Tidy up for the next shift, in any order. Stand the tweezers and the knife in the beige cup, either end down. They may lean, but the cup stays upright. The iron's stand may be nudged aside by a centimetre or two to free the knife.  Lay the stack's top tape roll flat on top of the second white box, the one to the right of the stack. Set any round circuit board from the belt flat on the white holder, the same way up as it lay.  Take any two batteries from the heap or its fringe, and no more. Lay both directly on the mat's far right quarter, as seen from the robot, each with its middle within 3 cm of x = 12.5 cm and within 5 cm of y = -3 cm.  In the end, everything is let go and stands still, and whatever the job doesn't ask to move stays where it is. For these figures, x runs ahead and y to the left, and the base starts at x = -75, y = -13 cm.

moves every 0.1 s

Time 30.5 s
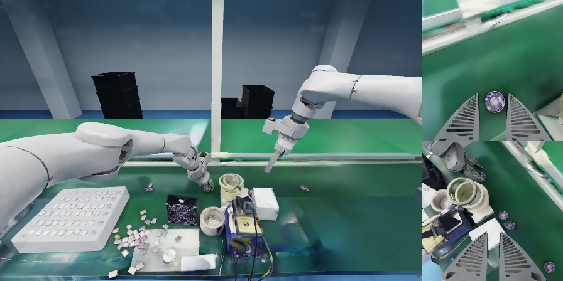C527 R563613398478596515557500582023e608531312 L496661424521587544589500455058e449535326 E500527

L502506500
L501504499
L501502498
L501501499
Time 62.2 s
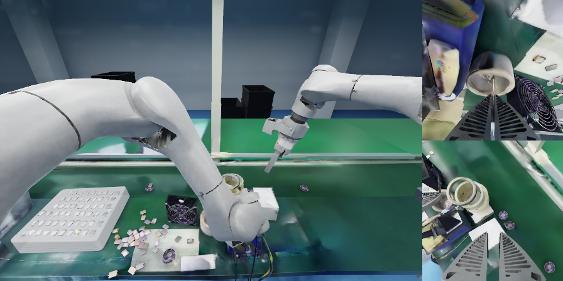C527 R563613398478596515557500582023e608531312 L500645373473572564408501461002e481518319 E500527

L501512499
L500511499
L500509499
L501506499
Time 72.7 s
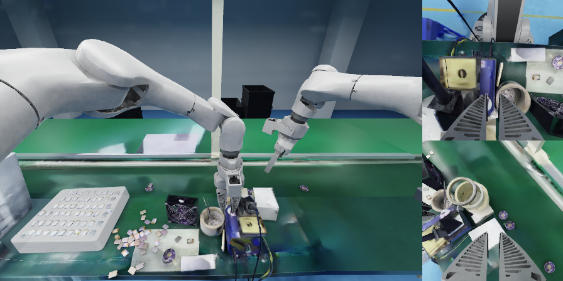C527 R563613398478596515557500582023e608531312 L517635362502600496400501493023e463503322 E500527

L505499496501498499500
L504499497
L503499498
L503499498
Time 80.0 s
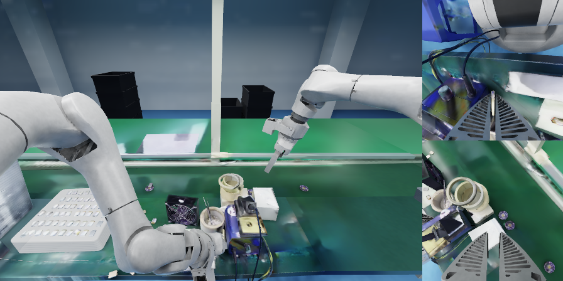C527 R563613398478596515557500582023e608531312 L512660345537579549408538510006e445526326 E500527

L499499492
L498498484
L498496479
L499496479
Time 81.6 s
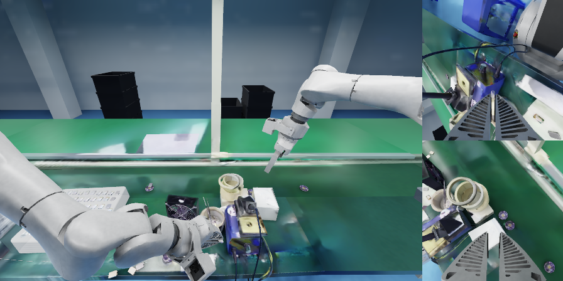C527 R563613398478596515557500582023e608531312 L508636338548574547430565469006e405522309 E500527

L499491509491487487500
L499491510491487487500
L499491510491487487500
L498492509491487487500
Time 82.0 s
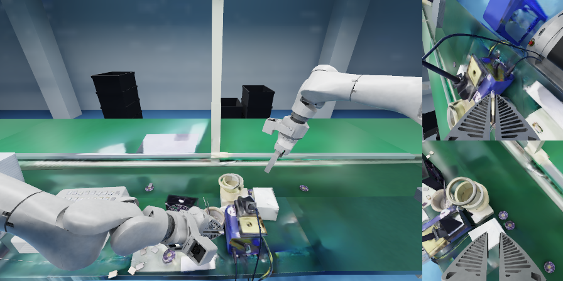C527 R563613398478596515557500582023e608531312 L508632342553570547450571450006e395525299 E500527

L498492509492487487500
L498493509492487487500
L499494509491488488500
L499494509491488488500
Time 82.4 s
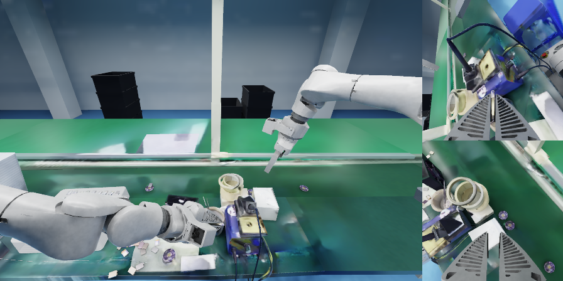C527 R563613398478596515557500582023e608531312 L508628346557566549473571435006e389528292 E500527

L499494509492488487500
L499496509492487487500
L499498509491487487500
L499499508491488487500
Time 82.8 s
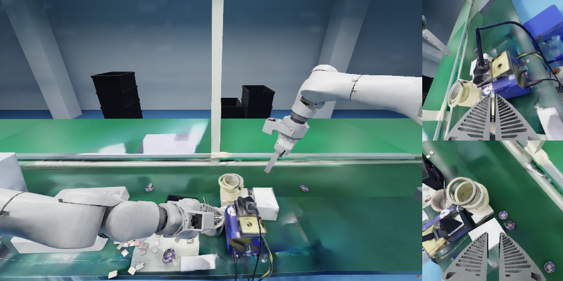C527 R563613398478596515557500582023e608531312 L508626350560561551499565424006e387529288 E500527

L499499508492488488500
L499499509492488488500e500501500
L500499508492488487500
L501496511493488487500
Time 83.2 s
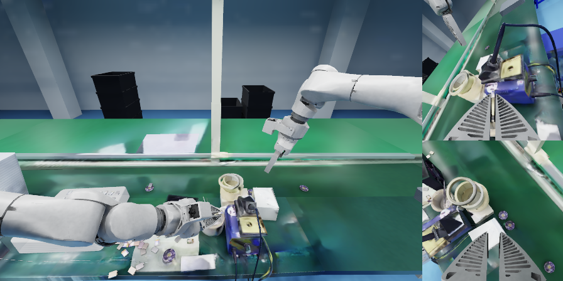C527 R563613398478596515557500582023e608531312 L508626353561557555523554419006e387530287 E500527

L501498506495493492500
L500499505496494493500
L500498506495492492500
L499499506495492492500
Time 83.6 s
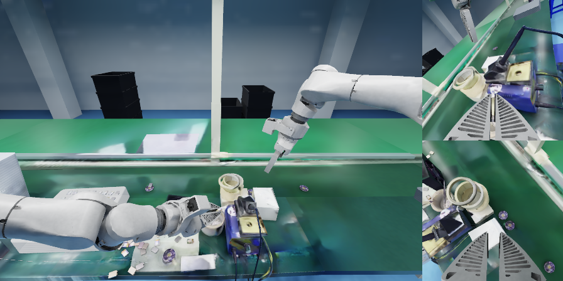C527 R563613398478596515557500582023e608531312 L508626355561554558537545419006e387531287 E500527

L500499505495493493500
L500499505495493492500
L501498506495493492500
L501499504496494494500e503498506
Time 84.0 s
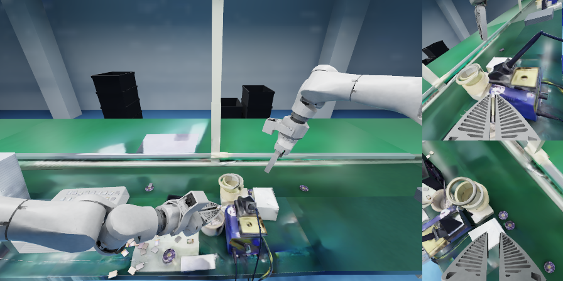C527 R563613398478596515557500582023e608531312 L507626357560552560550534420006e387532287 E500527

L501499502499498497500e503497506
L502495504
L501495503
L502498500
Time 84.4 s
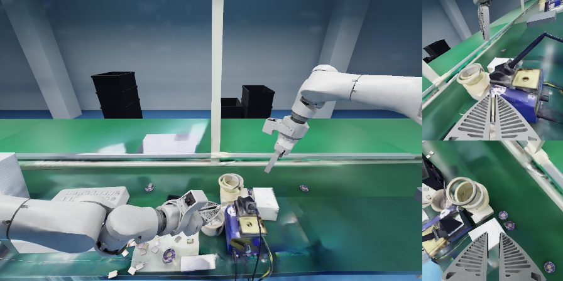C527 R563613398478596515557500582023e608531312 L508625357561551561551533421006e388532289 E500527

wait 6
L500510500
L500520501
L499526500
L499523499
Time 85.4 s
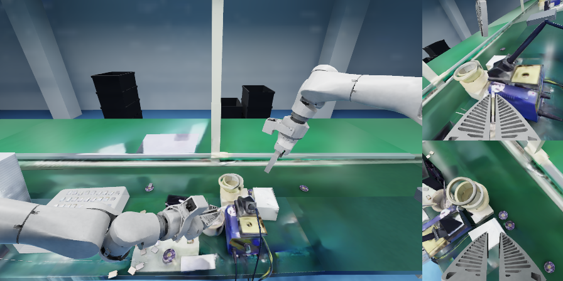C527 R563613398478596515557500582023e608531312 L508631358561551561551534421006e389534291 E500527

L499515498
L499513499499499500500
L499512500
L500510499
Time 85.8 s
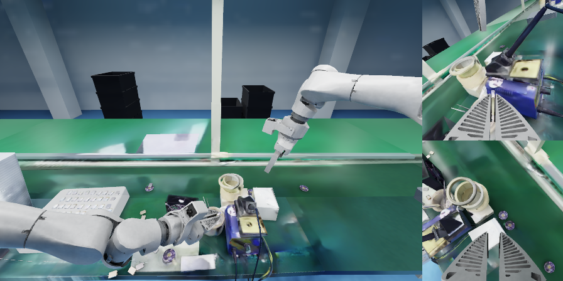C527 R563613398478596515557500582023e608531312 L508636358561551561551533421006e391537293 E500527

L500508499
L499508500
L499508500e504499506
L499507500e504499506
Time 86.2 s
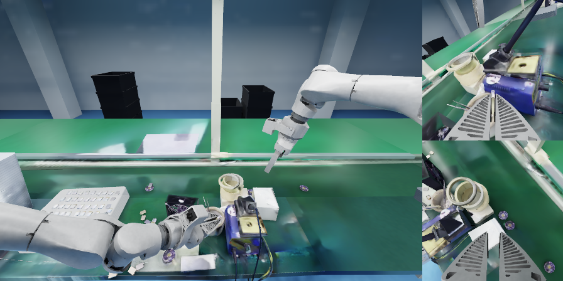C527 R563613398478596515557500582023e608531312 L508639357561551561551533421006e392538295 E500527

L500504503
L499506502
L499506500
L499503500
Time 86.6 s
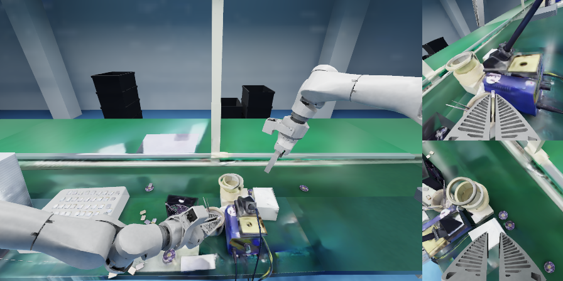C527 R563613398478596515557500582023e608531312 L508640358561551561551533421006e393539296 E500527

hold
hold
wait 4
L500501500499500500519
L500501500499500500519
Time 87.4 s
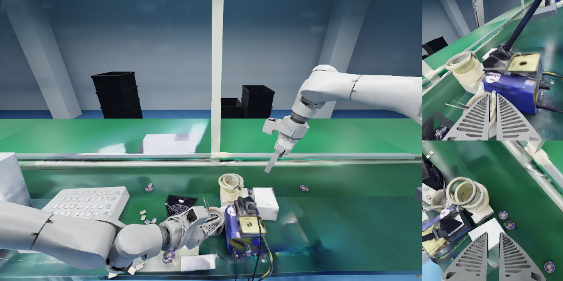C527 R563613398478596515557500582023e608531312 L508641357561551561551533421017e393539296 E500527

L500500500500500500513
hold
hold
hold
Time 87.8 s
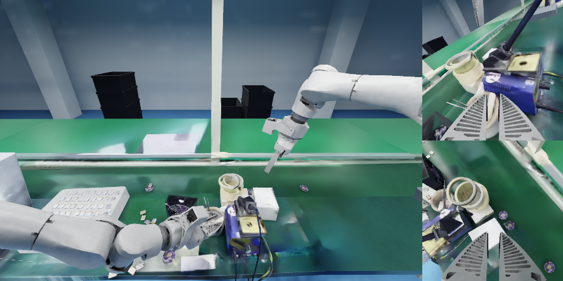C527 R563613398478596515557500582023e607531312 L508641357561551560551533421024e393539296 E500527

hold
hold
hold
R486502502499500498500 L496497497
R471505505498499497500 L492494493
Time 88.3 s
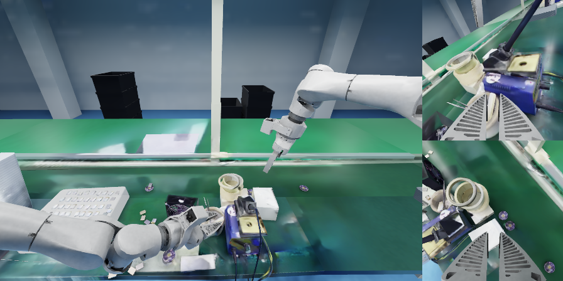C527 R560613399479597514557500582023e605531314 L507640357561551561551533421024e392538295 E500527

R462506505498498497500 L490492491
R473505503 L493495495
R474505503498499498500 L491492493
R469506505498499497500 L488487489
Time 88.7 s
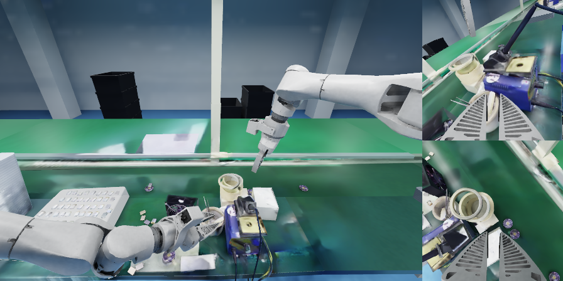C527 R548615401482598512555500583023e594531320 L504636353561551560551533420024e388536289 E500527

R464507504498498497500 L486484489
R474506502498499497500e471495510 L488488494
R480506501498499498500e474494508 L490489495e492489484
R480499506500499498500 L490489493e493489482
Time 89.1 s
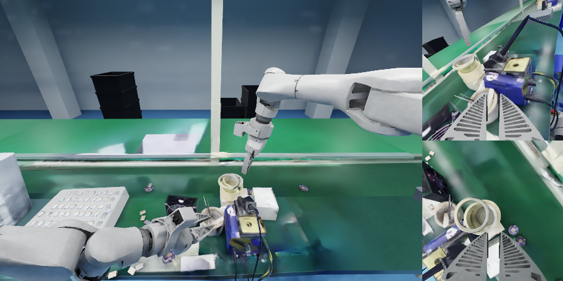C527 R539617402485599509554500584023e582530324 L500632349561552560551532420024e384533281 E500527

R480500505 L492483499
R483501502499499499500 L492486500
R489502502 L493492498
R490502502 L494495497
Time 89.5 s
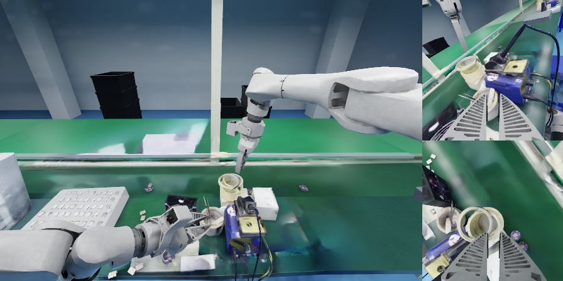C527 R533617403486599508554501584023e575530325 L498629346561552560551531420024e382530274 E500527

R492502501500499499500 L497490503
R494503500e489496501 L498487508
R495503500e489495501 L498490505
R494498505500500499500 L498491503
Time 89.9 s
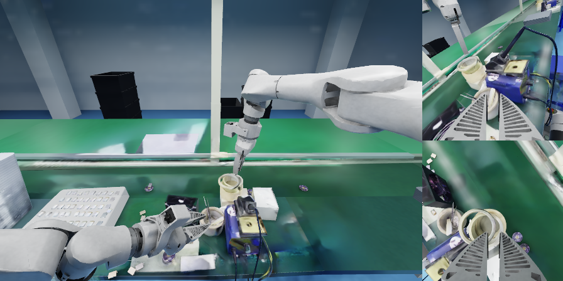C527 R530619403487599507554501584023e572530326 L497627345561552560551532420024e382528273 E500527

R494498504e487498501 L498491503
R494499502 L498491504
R496499501 L499493505
R499499501 L500495505
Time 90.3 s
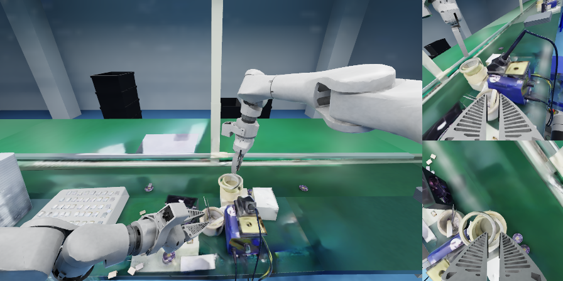C527 R529619403488599507554501584023e568529326 L496625346561551561551533421024e382526272 E500527

hold
hold
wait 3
R497505502
R496510504
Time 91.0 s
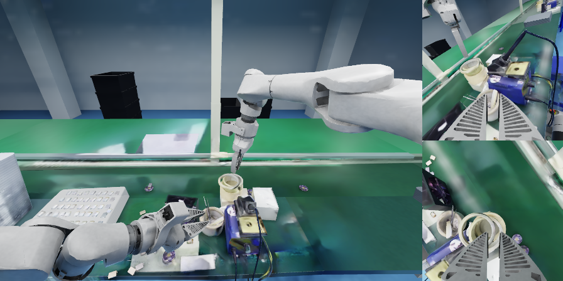C527 R528619404488599508554500584023e567530326 L496625346561551561551533421024e382526273 E500527

R496512502
R497512500
R498510499
R500509498
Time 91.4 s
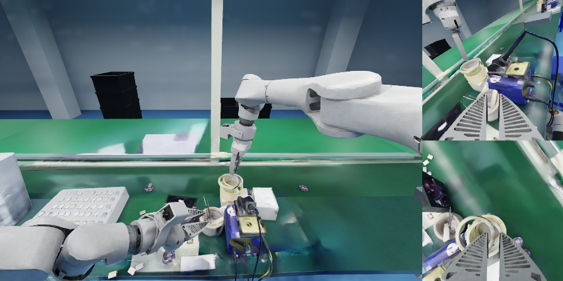C527 R527622405488599507554500584023e565532326 L496625346561551561551533421024e382526273 E500527

R501507498e503500500
R501507499
R499503502
R499504501
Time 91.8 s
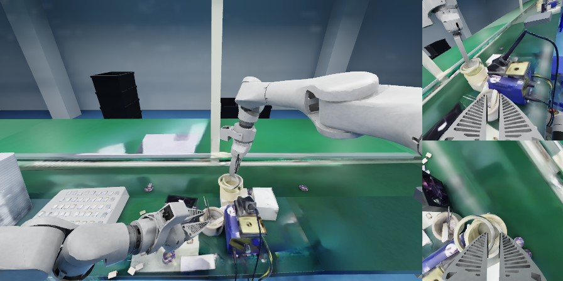C527 R527624405488599507553500584023e565532326 L496625346561551561551533421024e382526273 E500527

R500506499
R500505499
R500503498
R500503498
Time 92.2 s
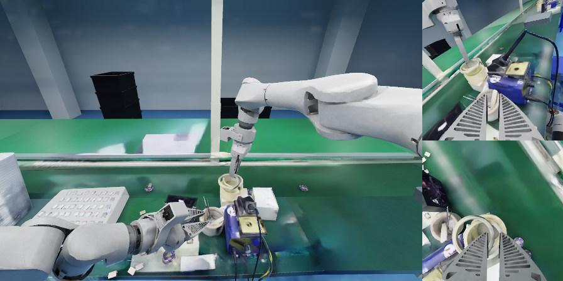C527 R527625405488599508553500585023e565533326 L496625346561551561551533421024e382526273 E500527

R500503498
R500502499
hold
hold
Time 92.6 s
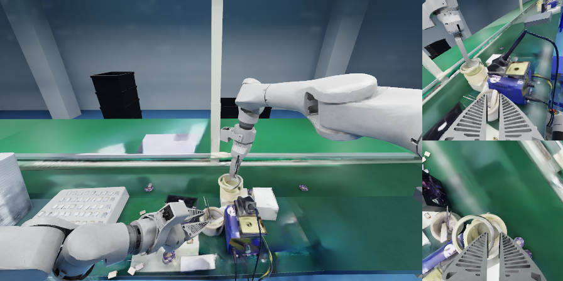C527 R527625405488599507554500584023e565533326 L496625346561551561551533421024e382526273 E500527

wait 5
R500500500501499500495
R500500500500499500495
R500499500500500500494
R500499501501500500494
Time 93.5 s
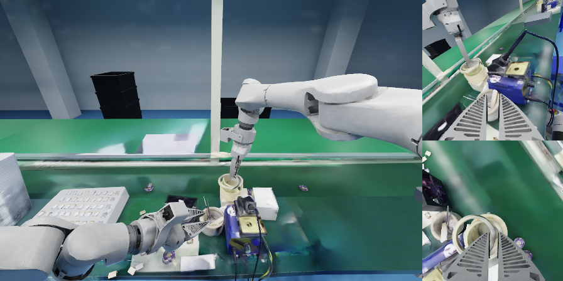C527 R527626405488599507553500585015e565533326 L496625346561551561551533421024e382526273 E500527

R500500500500500500494
R501499500500500500495
R500500501500500500495
R500500500500500500495
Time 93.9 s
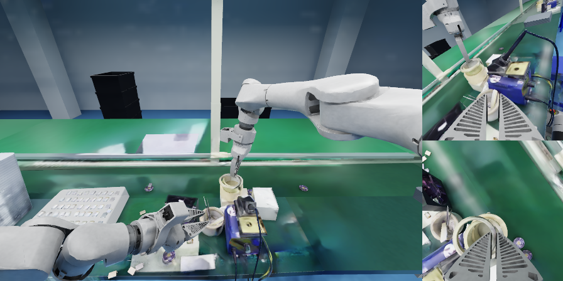C527 R527626405488599507553500585009e565533326 L496625346561551561551533421024e382526273 E500527

R500499500500500500495
R499500500500500500495
R500500500500500500495
R504489501500500500507
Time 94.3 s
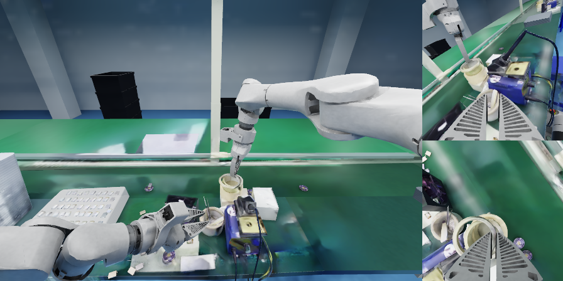C527 R527625405488599507553500585008e566533326 L496625346561551561551533421024e382526273 E500527

R507478501
R522482503
R534491504
R539497504
